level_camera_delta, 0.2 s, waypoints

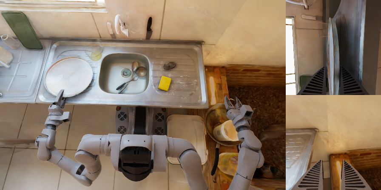R 567 940 312, 15 47 87, 99 0 -17, 53. L -542 1004 370, 2 23 97, 0 97 -23, 37. Camera 1402, 0 94 34, 100 0 0

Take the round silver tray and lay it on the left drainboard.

R500500500500500500502 L501501484487501500503
